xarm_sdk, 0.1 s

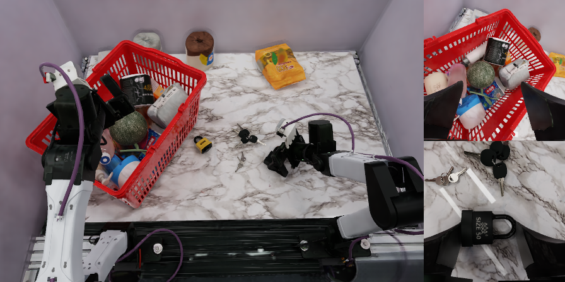R 292 -170 20, 46 66 -60, 82 -58 -1, 89. L 286 311 331, 91 16 -38, 29 -91 31, 104. Camera -162 56 938, 49 -1 -87, -2 -100 0
right.set_servo_cartesian([292.3, -169.8, 20.0, -179.1, -53.5, 54.0])
right.set_gripper_position(725)
left.set_servo_cartesian([286.5, 311.4, 330.7, 140.1, -60.7, 53.6])
left.set_gripper_position(850)

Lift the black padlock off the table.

right.set_servo_cartesian([292.2, -169.4, 20.3, -179.0, -53.5, 54.0])
right.set_gripper_position(389)
left.set_servo_cartesian([286.5, 311.4, 330.9, 140.1, -60.7, 53.6])
